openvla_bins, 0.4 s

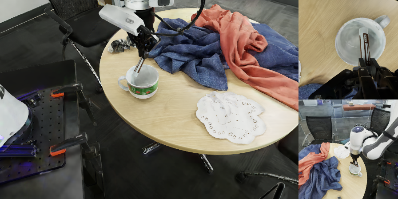R -19 -153 679, 3 63 77, -74 -51 44, 15. Camera 606, -2 -63 -78

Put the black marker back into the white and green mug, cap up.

131 150 154 128 128 128 0
